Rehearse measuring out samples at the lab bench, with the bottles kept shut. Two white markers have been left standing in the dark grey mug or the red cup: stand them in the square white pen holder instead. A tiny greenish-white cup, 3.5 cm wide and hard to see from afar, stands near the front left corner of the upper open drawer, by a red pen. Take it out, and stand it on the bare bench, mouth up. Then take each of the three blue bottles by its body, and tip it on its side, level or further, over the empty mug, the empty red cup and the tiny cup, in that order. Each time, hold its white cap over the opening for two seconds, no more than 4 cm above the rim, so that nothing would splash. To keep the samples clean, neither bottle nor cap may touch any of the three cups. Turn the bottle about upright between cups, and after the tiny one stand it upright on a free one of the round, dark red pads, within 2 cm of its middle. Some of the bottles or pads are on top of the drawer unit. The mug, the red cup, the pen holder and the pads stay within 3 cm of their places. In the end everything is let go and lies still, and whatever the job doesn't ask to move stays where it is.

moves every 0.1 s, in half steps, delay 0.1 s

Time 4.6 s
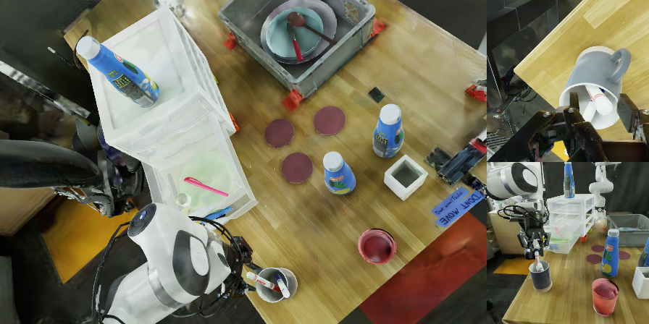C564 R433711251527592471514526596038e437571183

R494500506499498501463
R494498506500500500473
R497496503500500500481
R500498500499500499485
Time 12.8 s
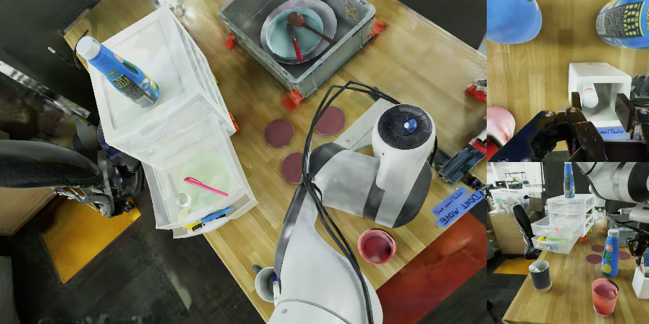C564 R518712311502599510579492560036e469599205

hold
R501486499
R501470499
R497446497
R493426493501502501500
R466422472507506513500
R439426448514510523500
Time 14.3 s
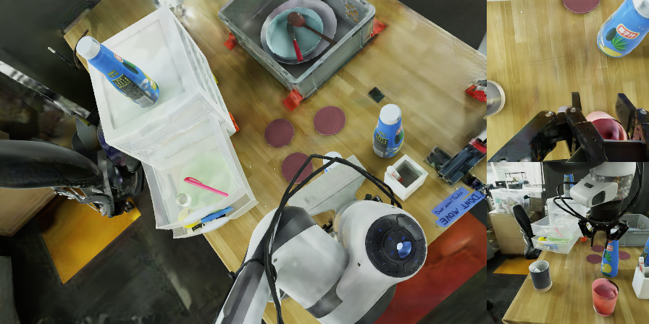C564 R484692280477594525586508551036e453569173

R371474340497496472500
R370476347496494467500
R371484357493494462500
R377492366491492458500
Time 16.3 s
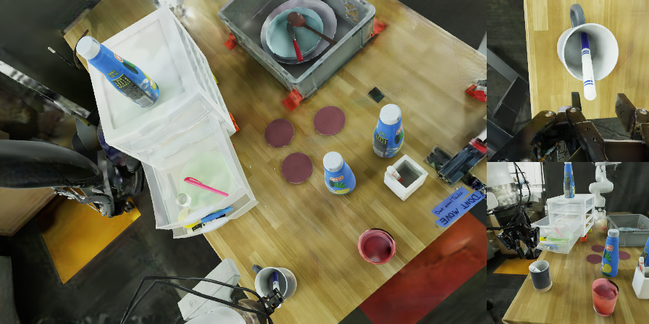C564 R445699238505599514580487559036e420563140

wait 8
R501518499501498501500
R503536500504498504500
R503558503
R503574506
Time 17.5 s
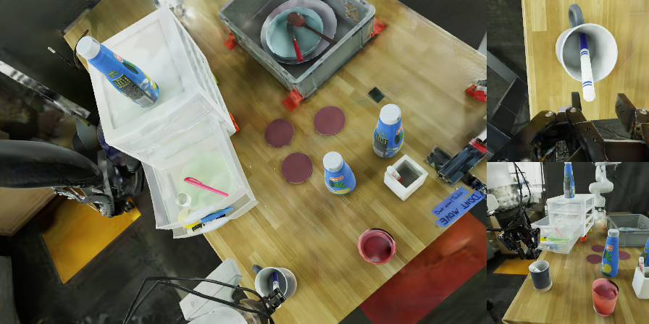C564 R446701239505599515580486559036e421563142

R501572507
R500562508
R496542510
R494526508
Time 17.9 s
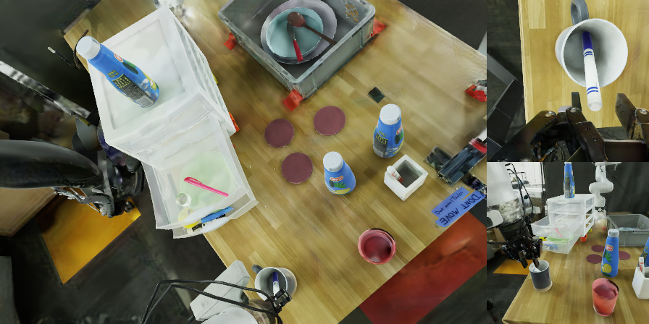C564 R447709238505599516579487560036e426562151

R494512511
R494506511
R496502510
R497502508
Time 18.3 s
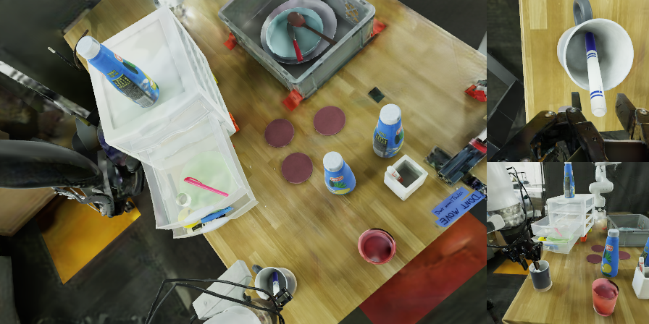C564 R446711239504599516579487560036e428562154

R499504507501502501464
R499504504500502500464
R500504503499500501467
R499502501499500501476
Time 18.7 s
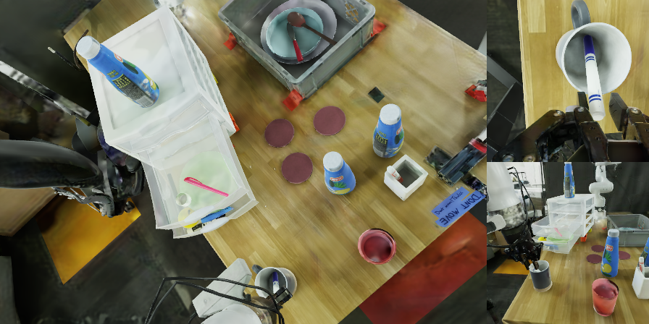C564 R446711240504599516580487559019e429562155

R500500500500500500485
R500500497500500500486
R500500497500500500486
R500500497500500500486
R501486493
R504472490
R507448482
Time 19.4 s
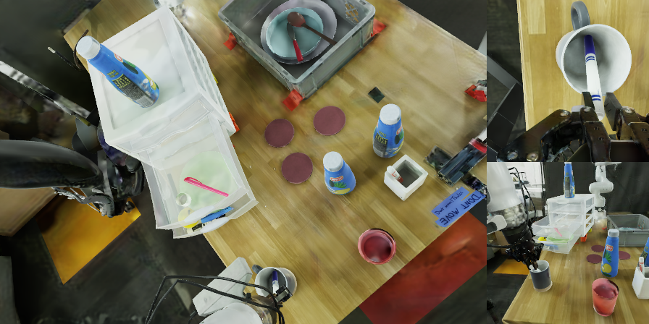C564 R446712240503599516580488559014e429562155

R508424475
R508406469
R507394467
R507392465
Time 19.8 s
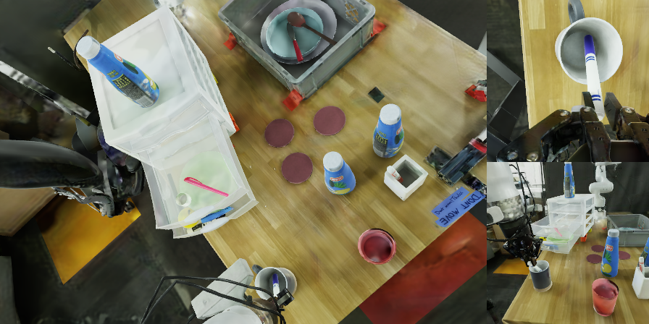C564 R448703238503599514581489558014e424563144

R508394460503494497490
R521402470504484496490
R533408482503474494490
R559424508503454489490
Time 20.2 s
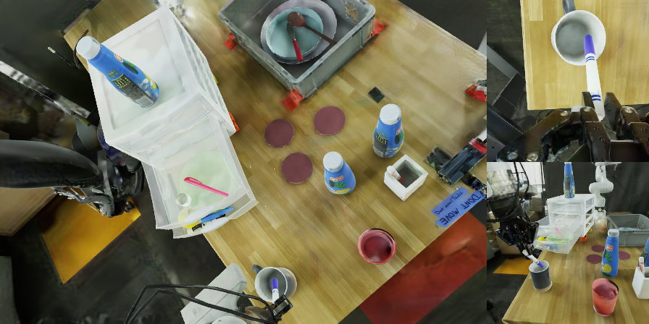C564 R451691236505599515578487561014e417565131

R582438534501438482490
R603456558500424477490
R619470576499416476490
R623482592499412476490
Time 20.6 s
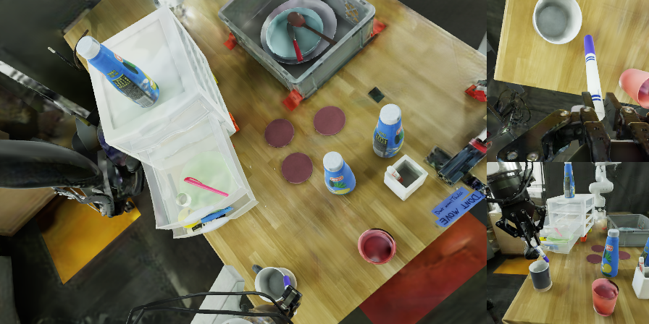C564 R465681241512597520551477583014e419564131

R626492600499410476490
R625494605497408475490
R625494607497408475490
R623494609497408472490
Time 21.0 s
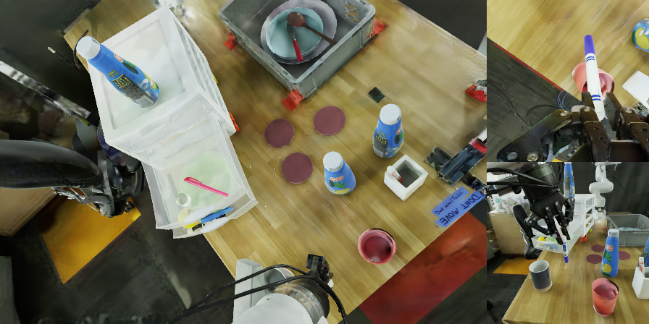C564 R483678255515595526506473596014e430562143

R622494613499406470490
R619498619499408470490
R612500626500408472490
R606508637500412475490
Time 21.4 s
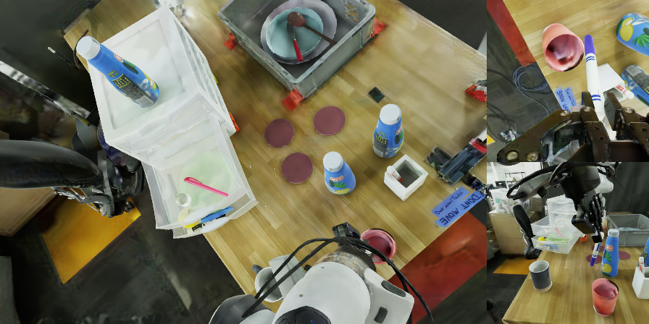C564 R500676267517593532465475590014e441562155

R602512650501416476490
R598522660501420476490
R595528668501424476490
R586534657500434480490
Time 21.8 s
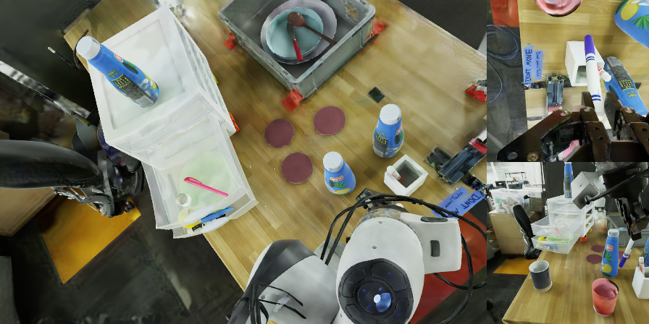C564 R515677286514591538429483568014e452568170

R578536646501442484490
R557530613501456490490
R538524586500466494490
R517512554501478499490
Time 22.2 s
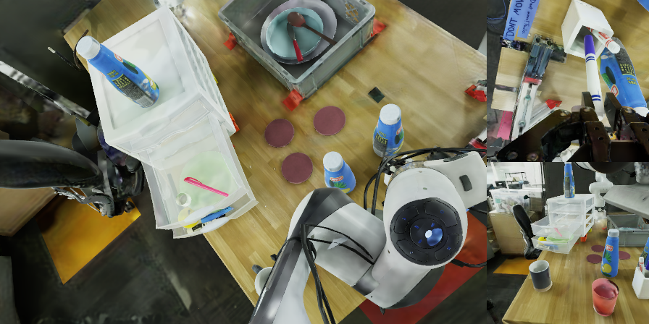C564 R527683305513590542412491546014e463577185

R503502534500486500490
R493496518500490503490
R490494510500492503490
R489494506500494503490
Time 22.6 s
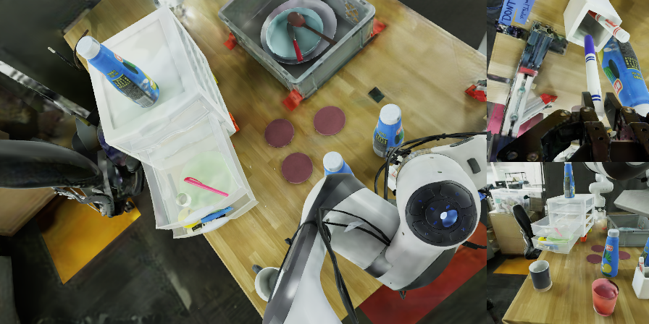C564 R529684309512590543410492543014e466581188

R489496503500494503490
R490496501
R493498501
R497498500
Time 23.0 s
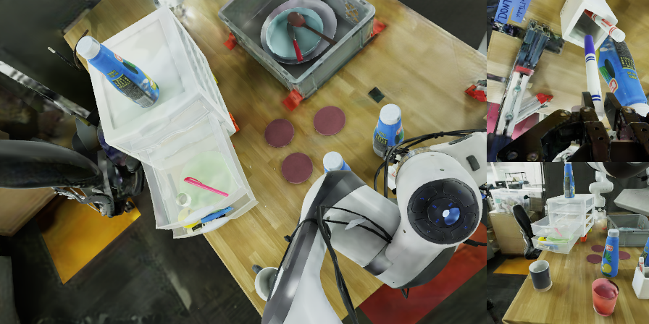C564 R528684309510590543409491541014e466581188

hold
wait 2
R497510500500500494490
R496522501501500487490
R496558501501500487490
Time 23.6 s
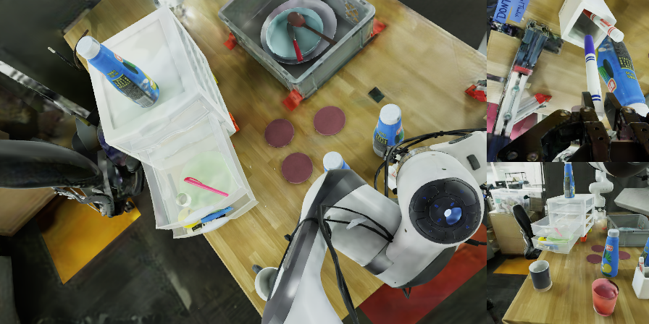C564 R528684309510590543409491540014e467582188

R497592500503502489490
R506616497501502490490
R513624496500502492490
R516608499500500492490
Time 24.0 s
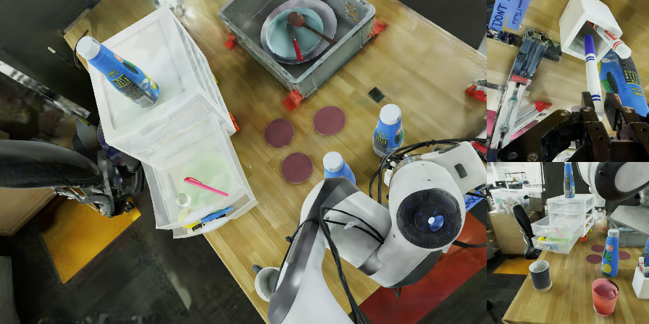C564 R527695309512589544409492541014e468584191

R516588501501500493490
R513560504501500493490
R513540507503500494490
R511520508503498494490
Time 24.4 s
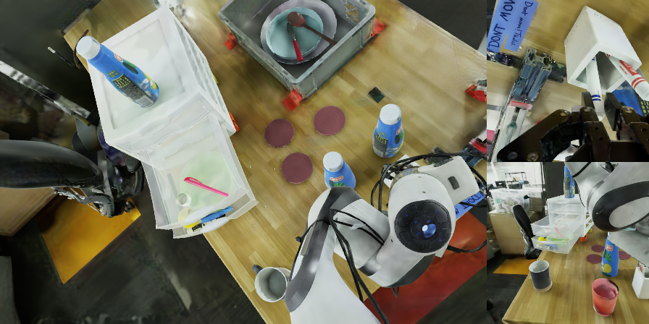C564 R528709308512590543409493541014e472590196

R510508510503498494490
R508500508503498494490
R507500510503500494490
R506500508503500494522
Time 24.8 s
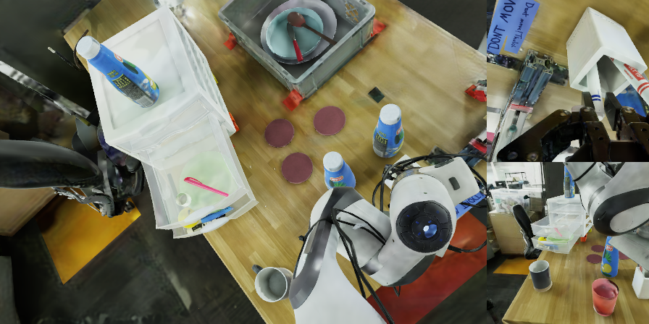C564 R528710308513590543409493541014e473592196

R504502507503500494522
R503502506503500494522
R500504503501500496514
R499502501501500499505
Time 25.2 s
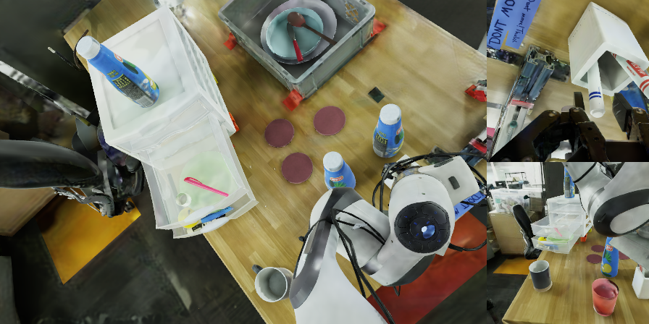C564 R529710309514589544409495540036e473592197

hold
hold
hold
hold
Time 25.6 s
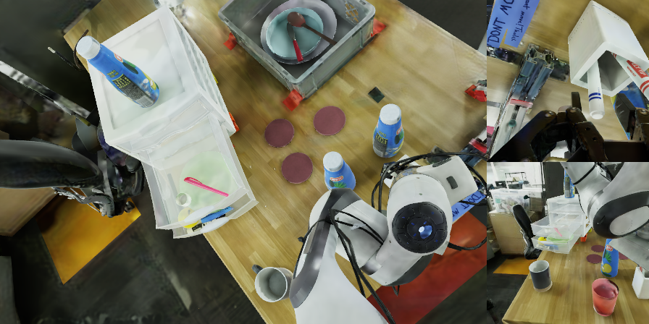C564 R529711310515588544409495540036e473593197

hold
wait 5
R499484493
R497470492
R494442486
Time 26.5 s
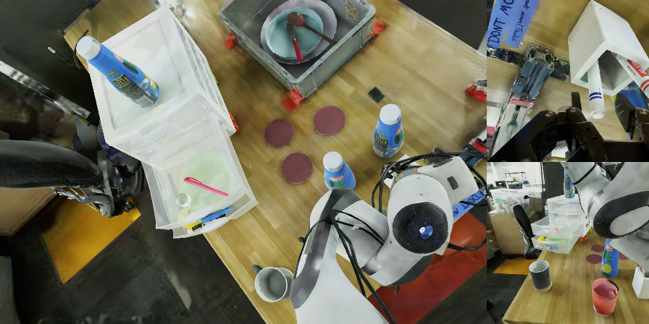C564 R529710310515588545409495541036e473592196

R487420479
R450408473493498504500
R415404469489496508500
R370402469486494511500
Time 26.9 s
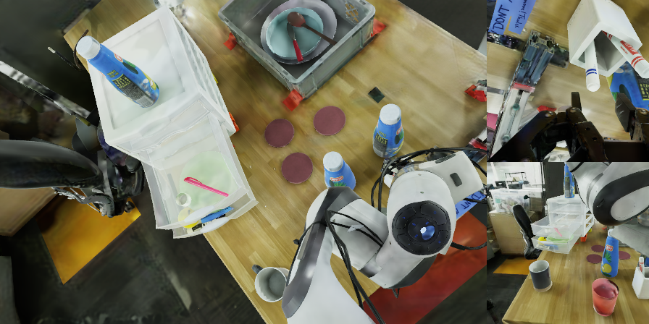C564 R528701310515588545409494540036e470587193

R336402469483492514500
R316406469483492514516
R309412468482492516516
R309422465480492514513
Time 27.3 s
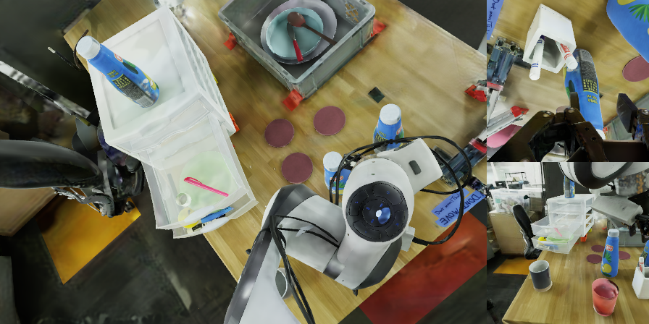C564 R502685309506591540407490536047e459576186

R310434463479494513505
R312450465477494511500
R310462469476494510500
R310480472475494508500
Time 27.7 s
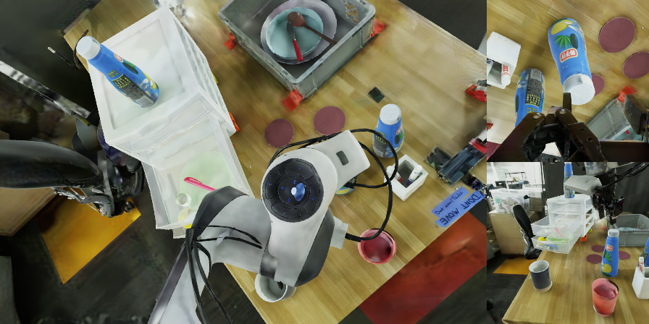C564 R473677306499595531407488534052e449571180

R312492476475496508500
R312504479475496506500
R313510483475498503500
R315514490476498501500
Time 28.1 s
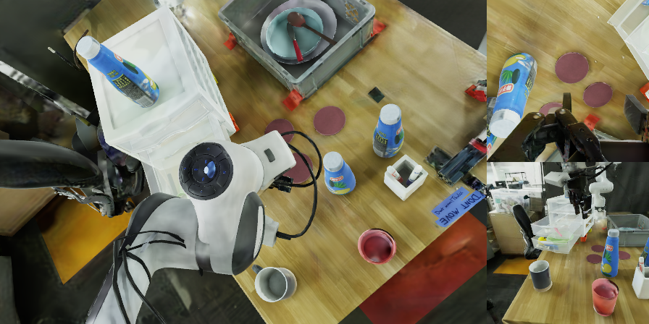C564 R448677303495598520406489532052e443569179

R315518499477500500500
R315526504479502499500
R315534510480502497500
R316546511482504496500
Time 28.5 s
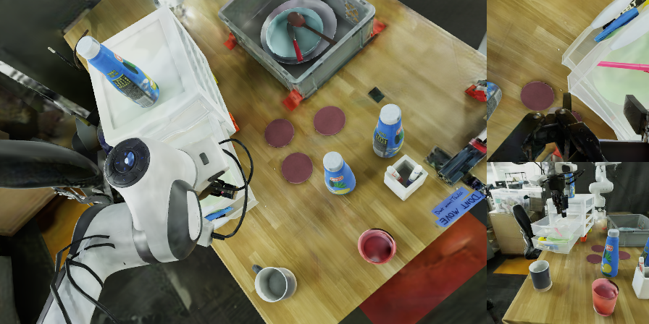C564 R420680300496599510406493533052e437571182

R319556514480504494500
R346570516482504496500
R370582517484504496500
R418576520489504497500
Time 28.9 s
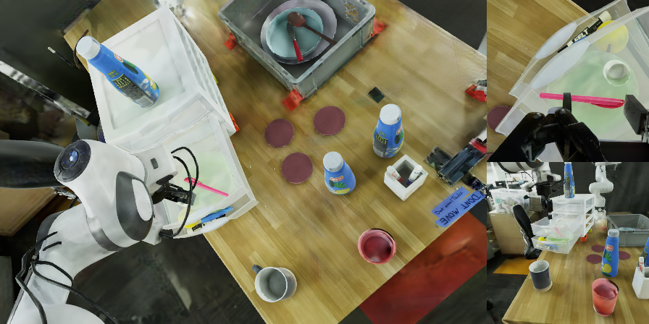C564 R394688299499600503406498534052e431576191

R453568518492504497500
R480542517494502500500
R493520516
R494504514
